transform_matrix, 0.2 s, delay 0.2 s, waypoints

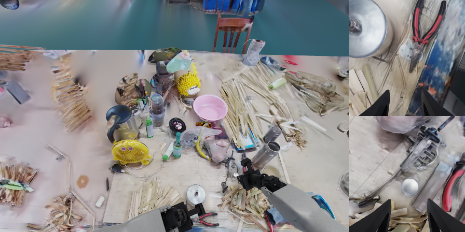R 465 -311 101, 49 22 -84, 42 -91 1, 43. L 278 -8 112, 15 -34 -93, -95 -31 -4, 37. Base. Camera 163 60 1009, 61 -2 -79, 0 -100 2
right matrix: 0.765 0.420 0.488 0.465 0.358 -0.908 0.219 -0.311 0.535 0.007 -0.845 0.101; gripper: 0.043
left matrix: 0.275 -0.950 0.150 0.278 -0.888 -0.310 -0.341 -0.008 0.370 -0.039 -0.928 0.112; gripper: 0.037
base: 0.000 0.000 0.000

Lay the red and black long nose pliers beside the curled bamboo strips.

right matrix: 0.762 0.418 0.494 0.465 0.356 -0.908 0.219 -0.310 0.540 0.009 -0.841 0.101; gripper: 0.044
left matrix: 0.042 -0.998 0.041 0.270 -0.935 -0.053 -0.350 -0.068 0.351 -0.023 -0.936 0.082; gripper: 0.038
